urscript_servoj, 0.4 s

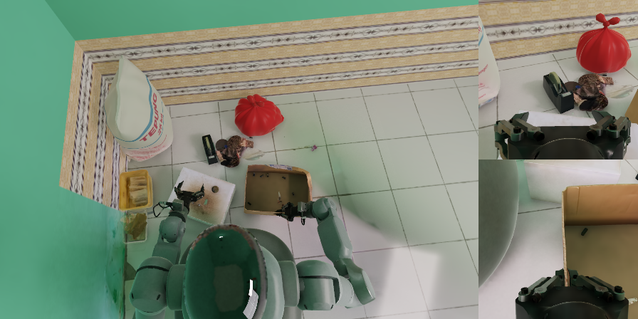R joints -65 54 15 79 -15 9 -65, 301 -187 84, 4 66 -75, 100 -6 0, 5. L joints 90 -77 -31 -115 -10 29 4, 418 217 239, 80 -13 -58, -15 -99 1, 97. Camera 53 -24 1584, 34 2 -94, 1 -100 -1
servoj([-1.1406, 0.9504, 0.2640, 1.3817, -0.2639, 0.1525, -1.1282]) # right
rq_move(242) # right
servoj([1.5712, -1.3403, -0.5377, -1.9998, -0.1676, 0.5129, 0.0695]) # left
rq_move(0) # left

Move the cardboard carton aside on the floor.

servoj([-1.1861, 0.9059, 0.3059, 1.5121, -0.2265, 0.0725, -1.1713]) # right
rq_move(255) # right
